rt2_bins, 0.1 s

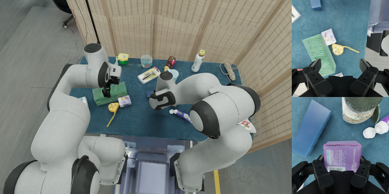R 390 -48 93, 0 1 -100, -75 -67 -1, 64. L 338 258 318, 1 -3 -100, -100 -2 -1, 85. Camera -113 26 1106, 47 3 -88, 8 -100 1

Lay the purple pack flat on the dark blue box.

0 137 130 132 128 129 116 63 128 128 128 128 128 128 0
